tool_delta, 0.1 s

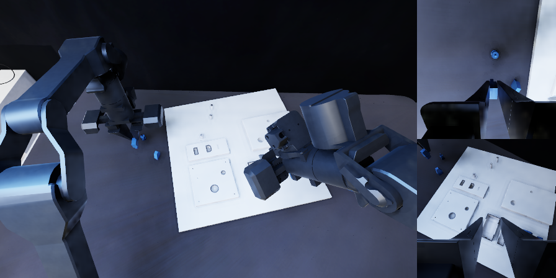R 112 406 209, -37 77 52, 83 2 56, 25. L -222 476 306, 1 100 -10, 100 0 8, 9. Camera 538, -3 85 53, 100 4 0

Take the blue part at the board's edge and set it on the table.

R491536518494477510501 L500500500500500500494
